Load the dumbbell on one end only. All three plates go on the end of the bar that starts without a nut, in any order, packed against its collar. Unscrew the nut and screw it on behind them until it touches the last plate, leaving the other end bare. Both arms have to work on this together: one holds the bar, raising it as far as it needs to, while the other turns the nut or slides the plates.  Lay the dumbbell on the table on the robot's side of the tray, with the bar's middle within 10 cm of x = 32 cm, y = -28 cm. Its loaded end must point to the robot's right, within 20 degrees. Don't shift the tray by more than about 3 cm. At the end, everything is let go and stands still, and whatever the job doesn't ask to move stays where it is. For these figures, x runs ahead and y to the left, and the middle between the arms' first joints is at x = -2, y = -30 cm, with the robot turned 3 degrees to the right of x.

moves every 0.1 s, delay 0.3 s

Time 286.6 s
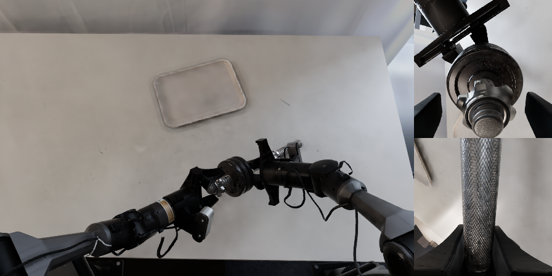C566 R522708323433568529522556420024 L506695309575545549501573432079

R501495506 L497505501422458447500
R501495506 L497505501422459447500
R501495506 L497505501422459447500
R501495506 L497505501422459448500
R501495506 L497505501422459448500
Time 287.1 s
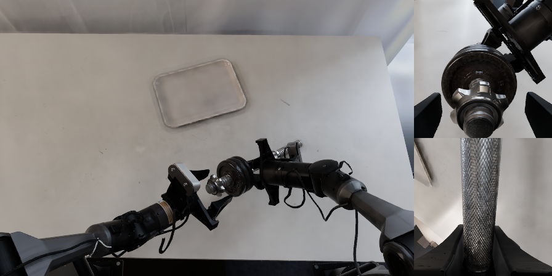C566 R522708323433568529522556420025 L506694309577542548564456437079

R501495506 L497505502422459448500
R501495506 L498505502447472466500
R501495506 L498504502473485483500
R501495506 L498503502492495496500
R501495506 L498502502
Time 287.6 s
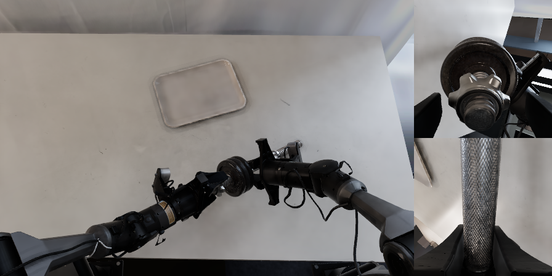C566 R522708323433568529522556420025 L505695308576540551515413547079

R502495506 L498502502
R501495506 L499502502
R501495506 L499502502
R501495506 L499502502
R501495506 L499501501
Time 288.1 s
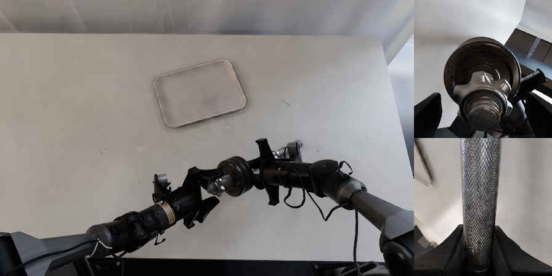C566 R522708323433568529522556420025 L505696308576540551509416553079

R501495506 L499501501
R501495506
R501495506
R501495506
R501495506 L500501500500500500495
R501495506 L500501500500500500495
R501495506 L500501500500500500492
R501495506 L500500500500500500492
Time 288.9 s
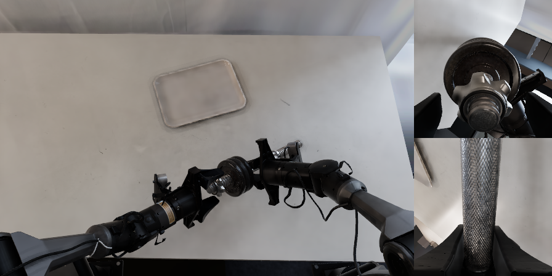C566 R522708323433568529522556420025 L505696308576541551510416553077

R501495506 L500500500500500500492
R501495506 L500500500500500500492
R501495506 L500499500500500500492
R501495506 L500500500500500500492
R501495506 L500500500500500500492
